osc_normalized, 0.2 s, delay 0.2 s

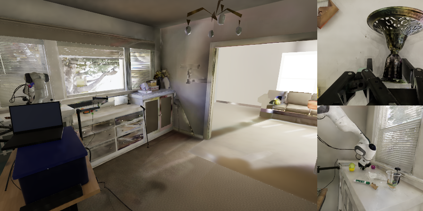R 493 251 24, -4 71 -71, 100 6 0, 49. Camera -2048 -81 601, 79 -56 -25, -58 -82 0

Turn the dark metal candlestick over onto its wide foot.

[0.002, 0.004, 0.001, 0.000, 0.000, 0.000, -0.09]
